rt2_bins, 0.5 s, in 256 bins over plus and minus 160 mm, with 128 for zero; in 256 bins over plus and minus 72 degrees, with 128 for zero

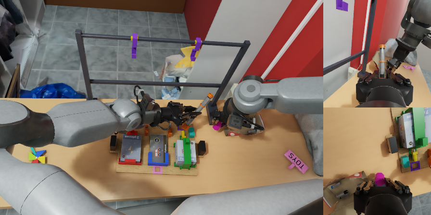R 425 -181 67, 22 -10 -97, 39 92 0, 29. L 440 -74 163, 17 -95 -26, -95 -23 21, 21. Camera 15 232 873, 53 -20 -83, -16 -98 14

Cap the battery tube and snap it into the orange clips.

0 161 133 242 164 140 125 205 128 128 128 128 128 128 232
